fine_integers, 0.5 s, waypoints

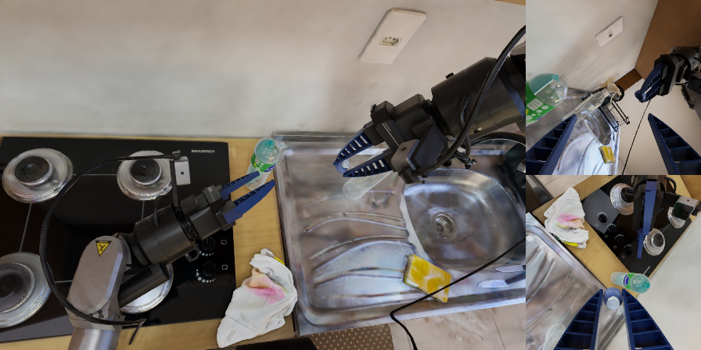R 365 -58 299, -4 52 -85, 63 67 38, 24. L 368 76 226, 42 -88 24, -58 -6 82, 91. Camera 153 198 711, 42 -23 -88, -11 -97 21
36528,-5827,29927,-9404,-26734,-7298,2424,36764,7580,22562,13822,-896,8601,9060

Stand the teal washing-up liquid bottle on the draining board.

40526,-9459,28187,1595,-30973,-1996,0,41770,10157,14766,17086,-8017,13570,9234
